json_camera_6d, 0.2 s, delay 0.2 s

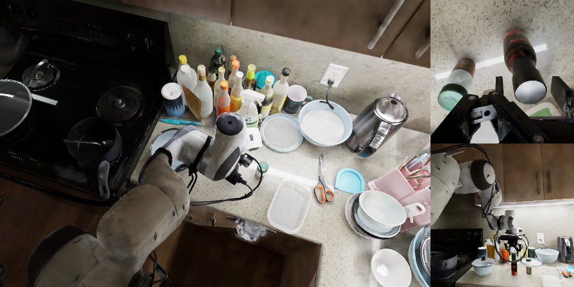R 70 56 1007, 10 32 94, -82 -51 26, 58. Camera 1011, 0 -45 -89
{"arm": {"position": [0.070, 0.056, 1.007], "rotation": [-0.564, 0.799, -0.210, -0.820, -0.510, 0.259], "gripper": 0.058}}

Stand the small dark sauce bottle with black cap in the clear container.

{"arm": {"position": [0.070, 0.056, 1.007], "rotation": [-0.563, 0.799, -0.210, -0.820, -0.510, 0.258], "gripper": 0.018}}
